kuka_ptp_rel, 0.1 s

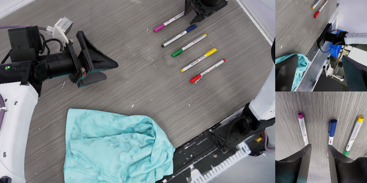R joints -13 112 83 -54 0 77, 382 -352 61, 11 -2 -99, -99 -2 -11, 32. L joints -25 121 98 -40 58 -29, 339 -21 169, -14 -87 -47, -11 -46 88, 81. Camera 146 0 759, 16 -10 -98, -53 -85 0

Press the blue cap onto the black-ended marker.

R: PTP_REL {A1 0.69, A2 -0.09, A3 0.85, A4 -0.41, A5 0.21, A6 0.80}
R: GRIP(31.9)
L: PTP_REL {A1 0.00, A2 0.00, A3 -0.06, A4 0.10, A5 0.00, A6 0.00}
L: GRIP(87.7)
